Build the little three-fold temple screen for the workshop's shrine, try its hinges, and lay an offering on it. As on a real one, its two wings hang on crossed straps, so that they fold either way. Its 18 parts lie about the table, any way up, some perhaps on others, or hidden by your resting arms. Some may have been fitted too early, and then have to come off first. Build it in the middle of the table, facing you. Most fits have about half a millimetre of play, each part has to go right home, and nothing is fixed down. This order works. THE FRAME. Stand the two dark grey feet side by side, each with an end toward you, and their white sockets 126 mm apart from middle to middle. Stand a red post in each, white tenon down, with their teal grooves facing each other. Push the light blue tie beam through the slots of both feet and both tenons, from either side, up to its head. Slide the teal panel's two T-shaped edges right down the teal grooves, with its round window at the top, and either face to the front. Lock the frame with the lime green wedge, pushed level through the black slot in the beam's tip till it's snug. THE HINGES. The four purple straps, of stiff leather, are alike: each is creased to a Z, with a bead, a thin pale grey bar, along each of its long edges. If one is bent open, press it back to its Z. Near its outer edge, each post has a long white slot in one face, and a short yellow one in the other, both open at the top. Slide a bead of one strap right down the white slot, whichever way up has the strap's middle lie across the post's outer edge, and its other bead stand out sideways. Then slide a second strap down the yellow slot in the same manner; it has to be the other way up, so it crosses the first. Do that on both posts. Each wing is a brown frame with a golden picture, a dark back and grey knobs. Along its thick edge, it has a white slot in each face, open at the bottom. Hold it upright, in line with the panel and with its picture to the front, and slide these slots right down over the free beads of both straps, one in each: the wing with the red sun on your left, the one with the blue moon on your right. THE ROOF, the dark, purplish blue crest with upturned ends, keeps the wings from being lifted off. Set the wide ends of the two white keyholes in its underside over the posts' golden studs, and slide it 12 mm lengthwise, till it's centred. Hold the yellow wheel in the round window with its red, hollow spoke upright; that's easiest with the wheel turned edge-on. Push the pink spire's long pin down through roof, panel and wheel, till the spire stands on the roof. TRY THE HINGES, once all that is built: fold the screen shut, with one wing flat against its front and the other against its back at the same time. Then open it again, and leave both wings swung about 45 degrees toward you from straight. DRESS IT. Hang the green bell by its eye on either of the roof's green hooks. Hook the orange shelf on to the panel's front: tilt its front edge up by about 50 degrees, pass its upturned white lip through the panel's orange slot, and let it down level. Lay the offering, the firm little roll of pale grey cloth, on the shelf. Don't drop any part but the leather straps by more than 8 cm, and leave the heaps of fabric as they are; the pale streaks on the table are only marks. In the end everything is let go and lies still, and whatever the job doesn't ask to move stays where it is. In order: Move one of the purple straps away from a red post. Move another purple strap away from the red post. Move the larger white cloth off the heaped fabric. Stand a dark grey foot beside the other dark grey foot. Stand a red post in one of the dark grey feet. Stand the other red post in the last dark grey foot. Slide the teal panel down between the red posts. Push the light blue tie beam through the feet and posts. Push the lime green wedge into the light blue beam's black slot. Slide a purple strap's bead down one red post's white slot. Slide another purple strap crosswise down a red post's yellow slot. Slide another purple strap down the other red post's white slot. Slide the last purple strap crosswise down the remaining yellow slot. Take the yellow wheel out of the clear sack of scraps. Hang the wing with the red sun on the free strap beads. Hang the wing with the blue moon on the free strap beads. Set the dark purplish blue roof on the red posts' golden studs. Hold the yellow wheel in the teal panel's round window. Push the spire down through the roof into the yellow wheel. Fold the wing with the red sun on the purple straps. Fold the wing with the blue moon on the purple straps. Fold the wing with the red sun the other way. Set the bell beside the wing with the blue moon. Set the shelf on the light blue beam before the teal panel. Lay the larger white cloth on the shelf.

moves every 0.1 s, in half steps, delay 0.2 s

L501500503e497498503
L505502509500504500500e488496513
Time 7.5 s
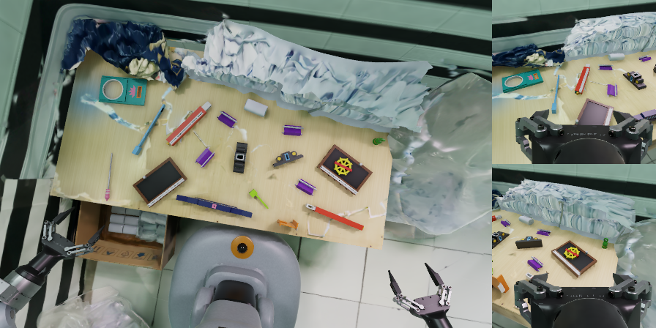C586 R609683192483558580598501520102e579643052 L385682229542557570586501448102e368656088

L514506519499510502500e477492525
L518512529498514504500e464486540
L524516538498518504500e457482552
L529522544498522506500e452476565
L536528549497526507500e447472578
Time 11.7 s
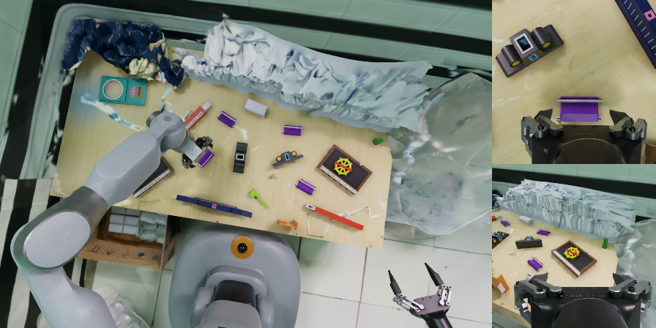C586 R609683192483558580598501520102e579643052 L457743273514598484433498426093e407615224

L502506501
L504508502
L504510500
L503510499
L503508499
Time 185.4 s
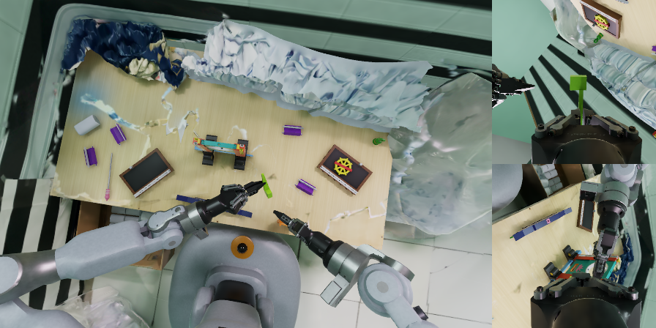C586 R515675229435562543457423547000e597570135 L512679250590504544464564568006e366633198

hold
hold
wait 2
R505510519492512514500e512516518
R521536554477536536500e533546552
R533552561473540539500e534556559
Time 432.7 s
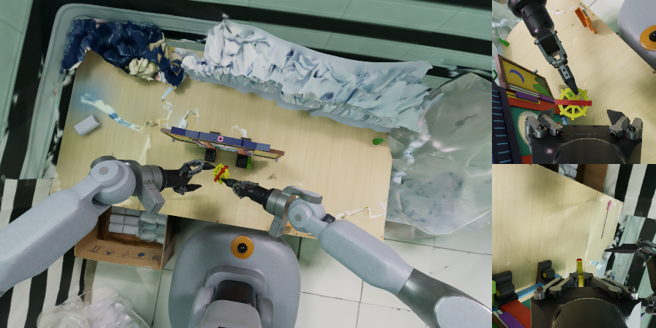C586 R477707254422554532442419494008e599620184 L463699254558581503439546435086e367600188

L366486506509508506500e440572426
L410494504507504505500e464548451
L465492505e487518479
L496494505
hold
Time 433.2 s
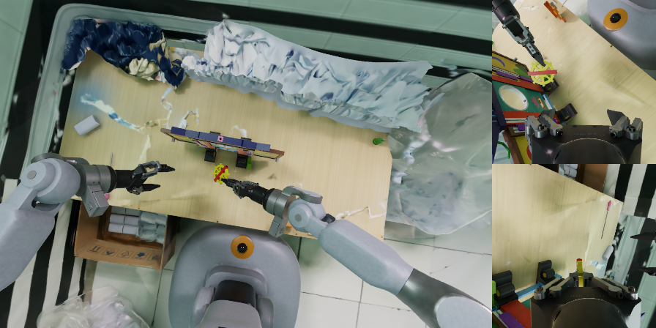C586 R477707254422554532442419494008e599620185 L436696253555584502433546442086e354613174

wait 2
R498506499504498495493e497494503
R496520498515494478493e481480516
R495530502530490458493e462458530
R494520510542488446493e443440539
R496502520550488445493e432428539
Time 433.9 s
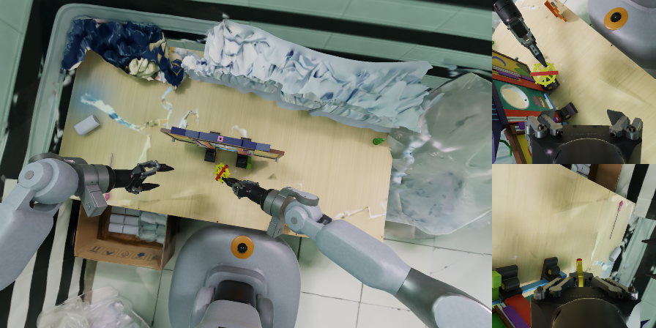C586 R478711255431562537429431483008e594615187 L436696253555584503433546442086e354613174

R498478525555488449493e426424533
R499464523552490458493e430428523
R495458517543492470493e440442514
R497472507525494482493e463462506
R497488501509496493493e485484500
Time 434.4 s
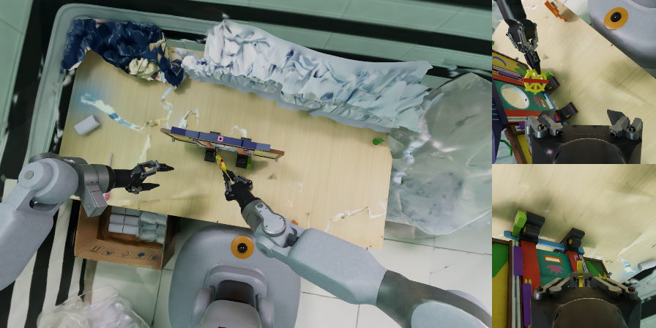C586 R478705262455563563412481456008e580601195 L436696253555584503433546442086e354613174

hold
hold
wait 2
R504504506506500496493e496508505
R507506520523500492493e488524519
R503506525532500489493e481536527
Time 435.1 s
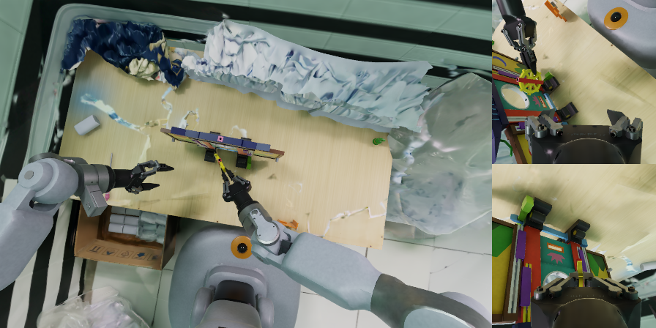C586 R478703263456561566412487454008e576599196 L436696253555584503433546442086e354613174

R498512510525500493493e481534525
R496510498509500499493e491518511
R500510494
hold
hold
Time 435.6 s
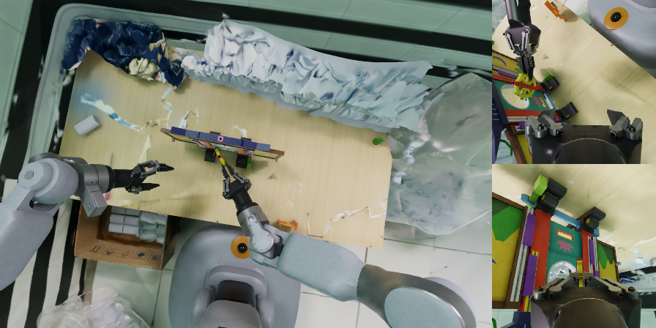C586 R478704267459550576412500453008e573603200 L436696253555584503433546442086e355611175

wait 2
L510488513503498499500e506488507
L536460545508492497500e523454524
L559428582516486498500e547414539
L560408602522482500500e562392538
L545412596523482503500e564400524
L520440567516486504500e546432510
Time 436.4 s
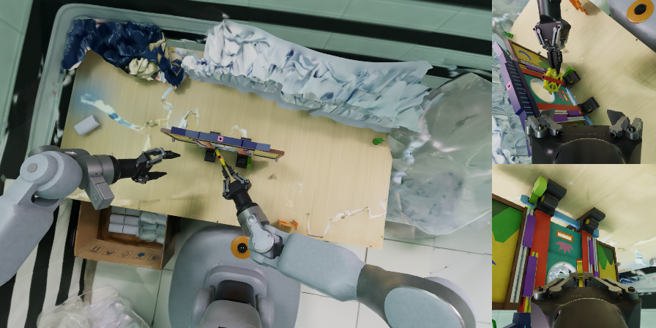C586 R478704266459550576412500453008e573603200 L448682268556581516439554442086e360601179

L503478525506494502500e519472501
L496500505
L496504498
hold
hold
